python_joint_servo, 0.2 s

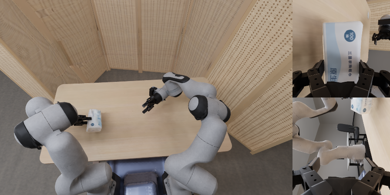R joints -32 50 37 -102 38 80 -93, 442 -39 183, -66 76 1, -1 1 -100, 85. L joints 13 23 28 -131 -57 95 27, 401 362 111, 15 -87 -48, 4 -48 88, 62. Camera -83 -39 1175, 53 -2 -85, -4 -100 0
right.servo_j([-0.566, 0.874, 0.647, -1.780, 0.659, 1.404, -1.622])
right.gripper.move(0.085)
left.servo_j([0.234, 0.394, 0.484, -2.281, -0.994, 1.653, 0.478])
left.gripper.move(0.062)

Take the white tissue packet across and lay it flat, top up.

left.servo_j([0.251, 0.512, 0.475, -2.202, -0.962, 1.640, 0.523])
left.gripper.move(0.022)
